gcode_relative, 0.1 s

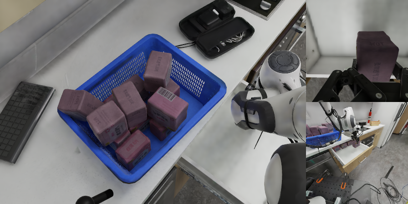R 628 -123 -28, 17 -16 -97, 62 79 -2, 63. Camera 146 204 851, 49 5 -87, 3 -100 -4

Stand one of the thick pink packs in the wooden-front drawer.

G91 G1 X-0.4 Y0.1 Z-11.0 A0.0 B-0.2 C0.1 S22.7
